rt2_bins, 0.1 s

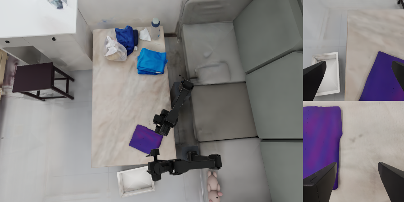R 257 15 144, 40 -4 -91, -40 -91 -13, 52. L 353 288 265, 74 -1 -67, -1 -100 0, 86. Camera 321 119 1363, -2 -22 -97, -100 7 0

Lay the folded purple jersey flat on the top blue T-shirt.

0 128 135 122 130 130 124 107 128 128 128 128 128 128 0
